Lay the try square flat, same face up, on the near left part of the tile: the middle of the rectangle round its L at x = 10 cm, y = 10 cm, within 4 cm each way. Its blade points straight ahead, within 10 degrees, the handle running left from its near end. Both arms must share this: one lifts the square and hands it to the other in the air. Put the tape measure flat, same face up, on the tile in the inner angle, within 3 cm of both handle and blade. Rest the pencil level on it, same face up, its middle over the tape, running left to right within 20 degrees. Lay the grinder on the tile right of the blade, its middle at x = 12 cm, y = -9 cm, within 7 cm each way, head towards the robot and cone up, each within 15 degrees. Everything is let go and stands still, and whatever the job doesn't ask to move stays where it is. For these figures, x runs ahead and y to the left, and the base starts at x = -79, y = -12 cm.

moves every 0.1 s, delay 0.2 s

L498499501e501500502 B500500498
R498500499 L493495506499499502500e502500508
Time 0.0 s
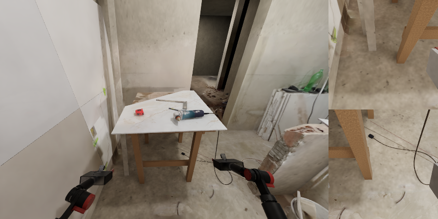C529 R599678381501566575600498501070e603640255 L403689367501565576600498500070e398643240 E500530

R498500499 L486493510497497505500e505499516
L480490514495496506500e508498524
L475488515494495506500e510497529
L473485514492494506500e512495534
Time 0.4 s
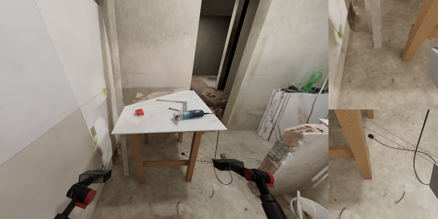C529 R599678381501566575600498501070e603640255 L399689369495568573600502504070e400643244 E500530

L474483511490494506500e514492538
L476480508489493504500e516489541
L481478504487493502500e517486543
L488475500486494501500e517482544
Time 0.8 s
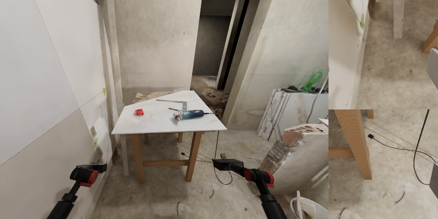C529 R599678381501566575600498501070e603640255 L386685373482578560598512514070e406640258 E500530

L495473496486495499500e518479543
L503472492485497496500e518475542
L511470488484499494500e518472540
L518467486485500493500e518471536
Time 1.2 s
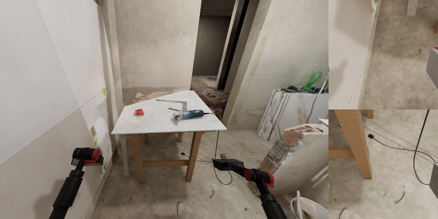C529 R599678381501566575600498501070e603640255 L382677370478590538597516520070e414632276 E500530

L522466485487501493500e517471532
L524466485488502492500e515471527
L525468485489503492500e513472524
L523469487491504493500e511475519
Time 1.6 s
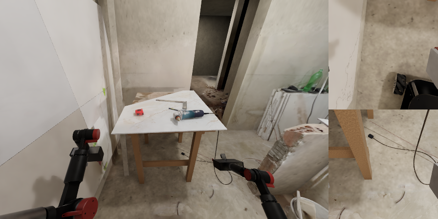C529 R599678381501566575600498501070e603640255 L390665362488598515598509517070e422621290 E500530

L520473489493504494500e508479515
L515479493495503495500e506484511
L507487497497502497500e503490507
L502493501e500496503
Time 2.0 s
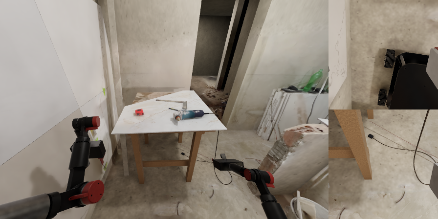C529 R599678381501566575600498501070e603640255 L400654355499600501599501512070e426612297 E500530

L499496502
L499497502
L499497503
L499497503
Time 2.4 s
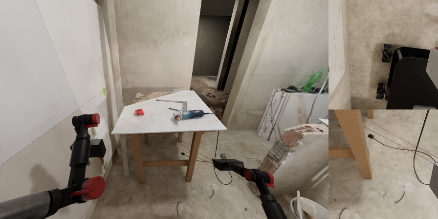C529 R599678381501566575600498501070e602640256 L401652354501600499599500511070e427610299 E500530

L499497502
L499498501
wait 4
R499498501e500499502
R497495503499501502500e498498507
R493491505497503505500e496497513
R490486507496504506500e495495519
R488480509495505507500e494493524
R485476509494506508500e493490529
R484471508493507509500e491488532
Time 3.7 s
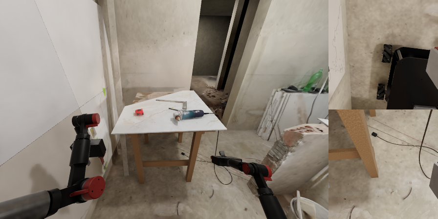C529 R595673383499570571600506496070e601638262 L401652354501600499599500511070e427610299 E500530

R483467506492509510500e490485535
R482462503492510510500e490482536
R484458500491510509500e490478537
R484456496491511509500e489475537
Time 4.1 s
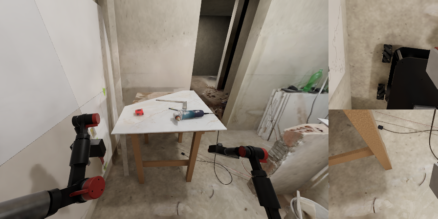C529 R588661386497578563596519482070e597633275 L401652354501600499599500511070e427610299 E500530

R484454492491512509500e488473535
R485453489491512508500e488471534
R486452485491513507500e489469532
R488454482491513506500e490469528
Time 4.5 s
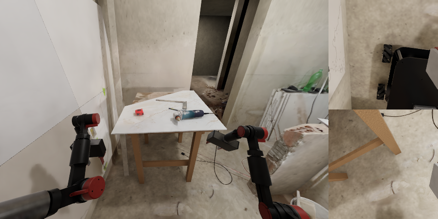C529 R581642383495586552588528461070e593622290 L401652354501600499599500511070e427610299 E500530

R489456480492512505500e490470524
R490459478493512505500e491472521
R492464479494511504500e492474517
R493469481494509503500e493477514
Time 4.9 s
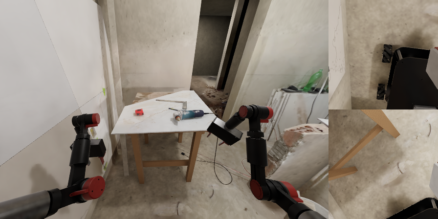C529 R576623375496591540575529441070e588609302 L401652354501600499599500511070e427610299 E500530

R494475483495507502500e494481511
R496482487497505502500e496487507
R498490493499503501500e498493503
R499496498e499498501
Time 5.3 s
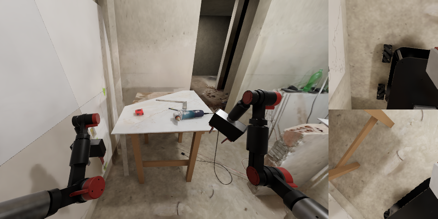C529 R573610367497594534566527430070e586600308 L401652354501600499599500511070e427610299 E500530

hold
hold
hold
hold
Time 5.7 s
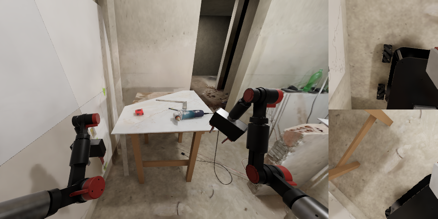C529 R573609366497594533564527428070e585599309 L401652354501600499599500511070e427609299 E500530

R500494500 L500494500
R500488500 L500489500
R500486500 L500488501
R500486500 L500488501
R500486500 L500487500
R497487499 L500487500
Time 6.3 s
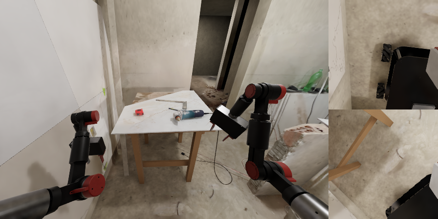C529 R573604365497594533564527428070e584595310 L402648354501600499599499511070e427607300 E500530

R500484500 L500487500
R500484500e493483499 L500487500
R500485500e492484499 L500486500
R499485500 L500486500
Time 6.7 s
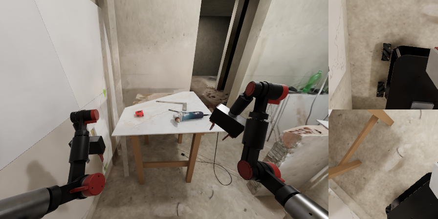C530 R576598366497594533565527429070e580590310 L405642354501600499599499511070e430603301 E500530

R500485500 L500487500
R500485500 L499487500
R500485500 L499486500
R500484500 L500486500
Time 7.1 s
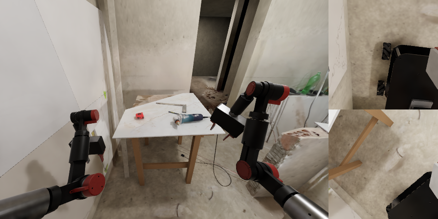C530 R577605364497595533563527427070e579596308 L406649355501600499600499510070e431609301 E500530

R500484500 L500487499
R500485500 L500487499
R500485500 L500487500
R500485500 L500486500
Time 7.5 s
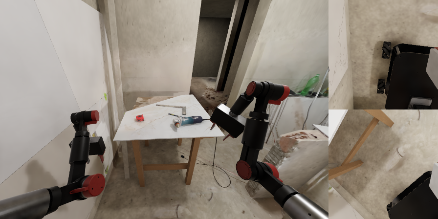C530 R573603365497595533564527428070e574594308 L401648354501600499599499510070e426608300 E500530

R500485500e494483499 L500486500
R500485500e493483499 L500487500
R499485500 L500487500
R500490500 L500492500
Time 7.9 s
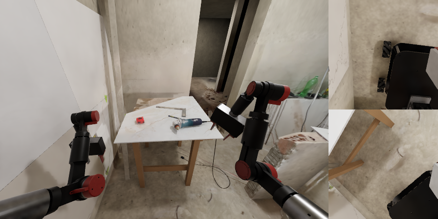C530 R574602367497594533565527428070e575593310 L402648355501600499599499511070e428607301 E500530

R500490500 L500491500
R500487500 L500489499
R500485500 L500487500
R500485500 L500487500
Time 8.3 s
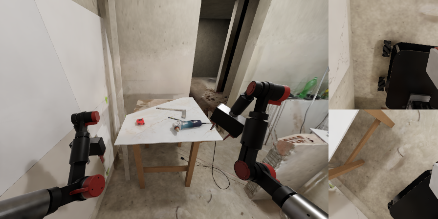C529 R575600365497594533564527428070e575591309 L403647356501600499600500510070e429606301 E500530

R500485500 L499486500
R500485500 L500486500
R500484500 L500486500
R500490500 L500492500
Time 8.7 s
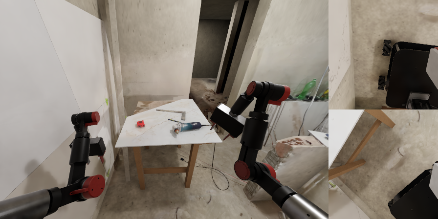C529 R574602366497594533565527429070e574593309 L402649354500600499599500511070e429608300 E500530

R500497500 L500497500
hold
hold
B505498501
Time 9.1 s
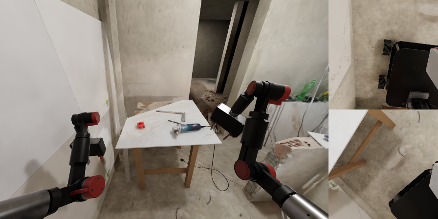C529 R570603363497594533564527428070e570594307 L398651352500600499599500511070e425610297 E500530

B509496501
B514494501
B516492501
B517491501
B517491501
B517492500
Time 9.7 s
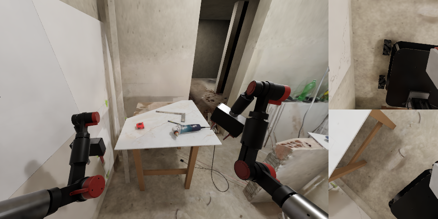C529 R576603366497594533564527429070e576594309 L404651355500600499599500511070e430609300 E500530

B517492501
B517492501
B517492501
B517491501
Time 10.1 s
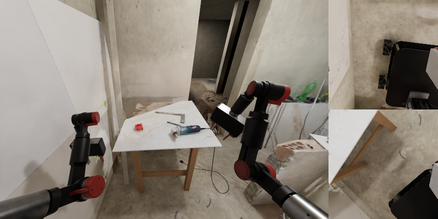C530 R572602366497594533564527428070e572593310 L400650355500600499599500511070e426609300 E500530

B517491501
B517491501
B517492501
B517492501
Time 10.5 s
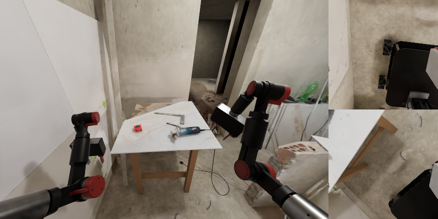C529 R573602366497594533565527429070e574593309 L402650353500600499599500511070e428608299 E500530

B517492501
B517492501
B517492501
B517492501
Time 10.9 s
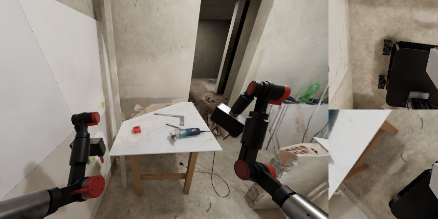C530 R572600362497594533565527429070e573591305 L400648350500600499599500511070e427607295 E500530

B517492501
B517491501
B517491501
B517491501
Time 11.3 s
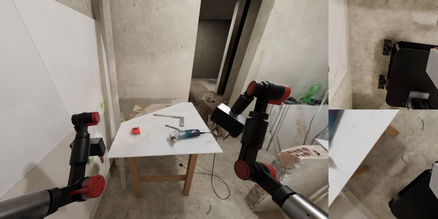C530 R572605366497594533564527428070e572596309 L401652355500600499599500510070e426611300 E500530

B517492501
B517492501
B517492501
B517492501
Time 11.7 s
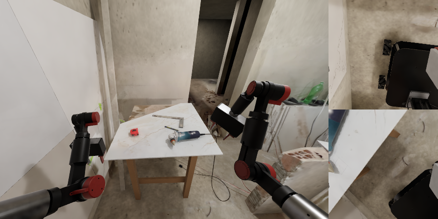C529 R570605366497594533564527428070e570597309 L398653355500600499599500510070e424612300 E500530

B517492501
B517492501
B517491501
B517491501
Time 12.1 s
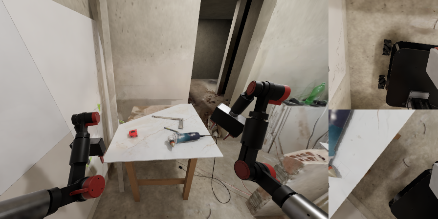C530 R571606367497594533564527428070e571597310 L399653356500600499599500510070e425612301 E500530

B517491501
B517492501
B517492501
B517492501
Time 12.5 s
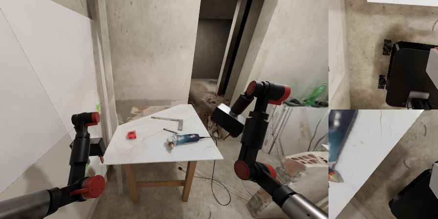C529 R575601366497594533564527428070e575592309 L403649355500600499599500511070e429608300 E500530

B517492501
B517491501
B517491501
B517491501
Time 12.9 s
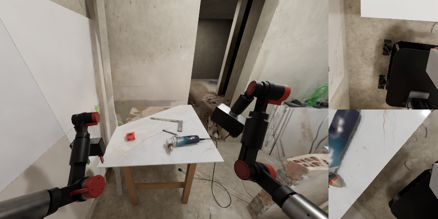C529 R573601365497594533564527428070e573592308 L402649354500600499599500510070e427608299 E500530

B517492501
B517492501
B517492502
B517492501
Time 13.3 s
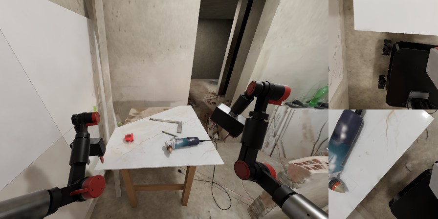C529 R573601367497594533564527428070e572592310 L401649356500600499599500510070e427607301 E500530

B517492501
B517492501
B517492501
B517491501
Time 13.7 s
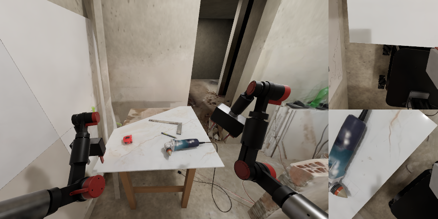C529 R574600366497594533564527428070e573591309 L402648356500600499599500510070e427607301 E500530

B517491501
B517491501
B517492501
B517492501
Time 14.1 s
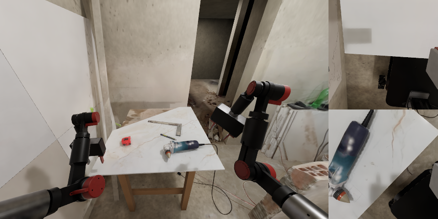C529 R575605364497594533565527429070e576596307 L404653352500600499599500511070e430611297 E500530

B517492501
B517492501
B517492501
B517492501
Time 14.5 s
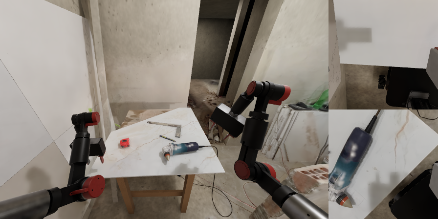C529 R575601368497594533564527428070e575592312 L403649357500600499599500511070e429608302 E500530

B517491501
B517491501
B517491501
B517492501
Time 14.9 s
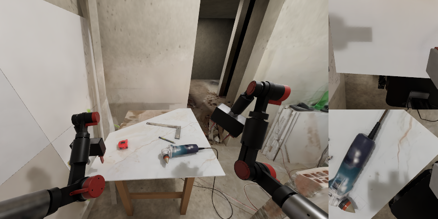C529 R578602371497594533565527429070e578593314 L406650358500600499599500512070e432609303 E500530

B517492501
B517492501
B517492501
B517491501
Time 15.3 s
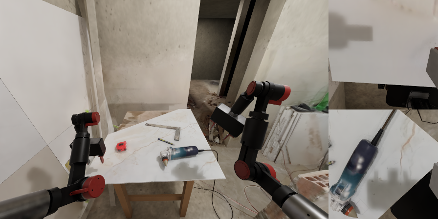C529 R577604366496594533566527430070e578595310 L406651352500600499599500513070e433610297 E500530

B517491501
B517491501
B517492501
B517492502
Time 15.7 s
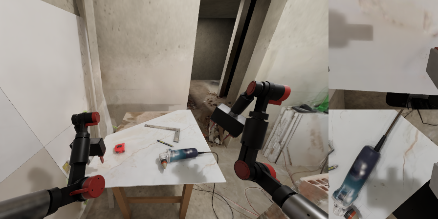C529 R574606368497594533565527429070e574597311 L402654356500600499599500511070e428612301 E500530

B517492501
B517492501
B517492501
B517492501
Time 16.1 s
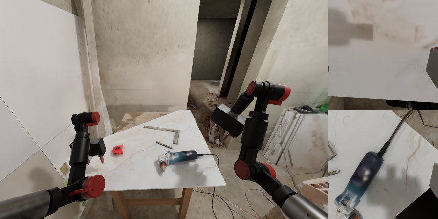C529 R574601365497594533565527429070e574592308 L402649353500600499599500511070e428607299 E500530

B517491501
B517491501
B517491501
B517492501
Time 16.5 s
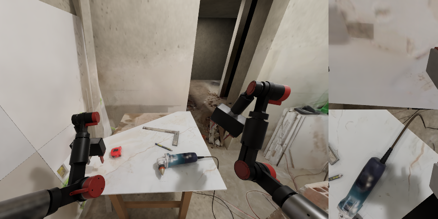C530 R575601366497594533565527429070e575593309 L403649354500600499599500511070e429608299 E500530

B517492501
B517492501
B517492501
B517491501
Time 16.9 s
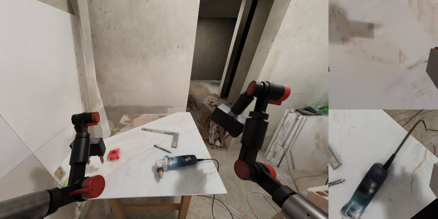C529 R573602365497594533564527428070e573593308 L401650356500600499600500509070e427608301 E500530

B517491501
B517491501
B517492501
B517492501
